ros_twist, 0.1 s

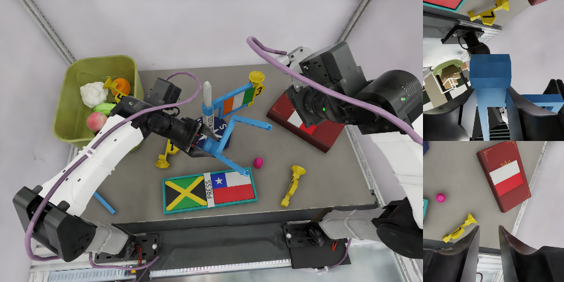R 268 -227 355, 67 -7 -74, 34 -86 39, 28. L 225 11 262, -7 -71 -70, 76 -50 43, 38. Camera -33 32 816, 45 -3 -89, -7 -100 -1

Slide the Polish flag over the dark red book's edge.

right_twist: {linear: {x: 0.080, y: -0.027, z: -0.075}, angular: {x: 0.04, y: 0.15, z: -0.35}}
right_gripper: {position: 0.028}
left_twist: {linear: {x: 0.000, y: 0.000, z: 0.000}, angular: {x: 0.00, y: 0.00, z: 0.00}}
left_gripper: {position: 0.000}
